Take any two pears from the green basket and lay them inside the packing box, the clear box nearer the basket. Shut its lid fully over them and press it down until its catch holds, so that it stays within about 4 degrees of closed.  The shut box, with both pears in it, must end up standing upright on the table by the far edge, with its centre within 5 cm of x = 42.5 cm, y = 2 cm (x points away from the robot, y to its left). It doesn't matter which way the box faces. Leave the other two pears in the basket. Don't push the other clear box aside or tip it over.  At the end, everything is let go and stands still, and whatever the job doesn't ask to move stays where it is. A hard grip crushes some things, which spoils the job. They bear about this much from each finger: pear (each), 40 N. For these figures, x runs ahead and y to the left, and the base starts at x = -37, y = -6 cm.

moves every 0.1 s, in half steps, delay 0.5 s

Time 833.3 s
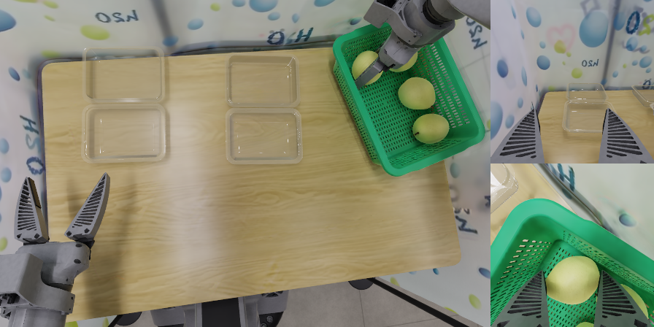C581 R594671329500600499559501581098e599567251 L433640260495539592600501505120e442583099 E500542

R498472500
R498442500500498500500
R504408502
R504390504
R492384499502498498500
R480386493
R461422481502496500500
R448456474502494500500
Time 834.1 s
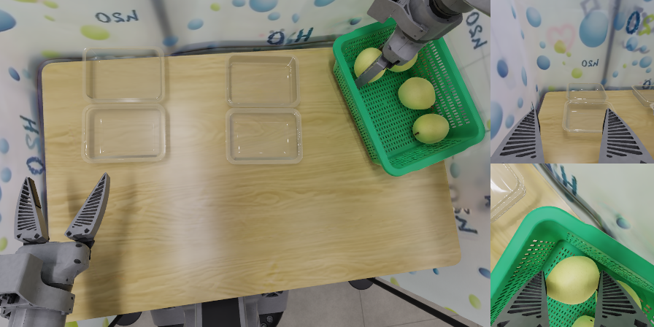C581 R593664329500600499558501582098e600563250 L433640260495539592600501505120e442583099 E500542

R444474468e504460494
R440482468500496500500e500462496
R440484472502494500500
R434494465
R436498464500496500500
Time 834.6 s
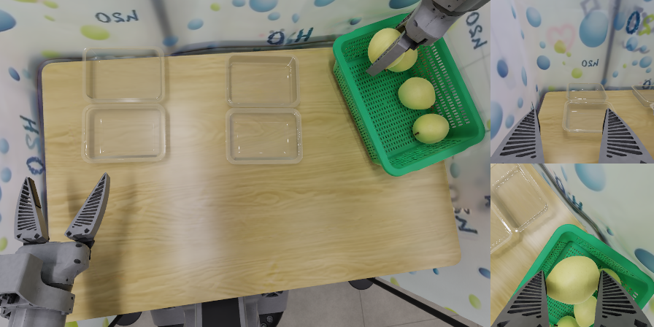C581 R588642326501600499555500583098e604550249 L433640260495539592600501505120e442583099 E500542

R439502460498494500500
R437504460e487490509
R437504460498496500500e483488511
R440496464500494498500
R436496464502494498500
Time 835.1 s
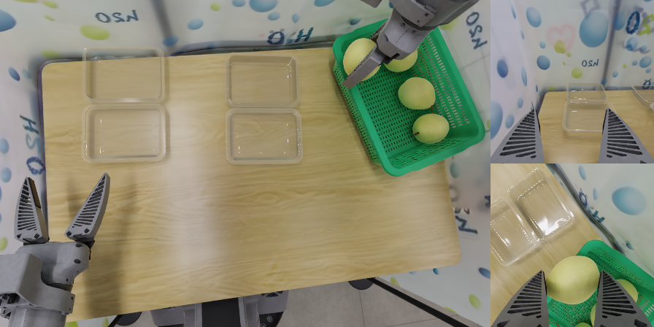C581 R572639317500600500552500585098e604545248 L433640260495539592600501505120e442583099 E500542

R439508458498494498500
R440504466500494498500
R440504468
R444512466500494498500
R446520466500494498500
